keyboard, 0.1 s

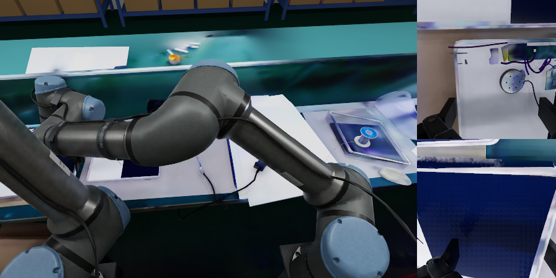R -502 697 465, -19 93 -31, 96 25 15, 88. L -666 693 451, 20 98 3, 97 -20 15, 87. Camera 727, 0 75 66, 100 0 0

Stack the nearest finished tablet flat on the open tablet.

L> d1
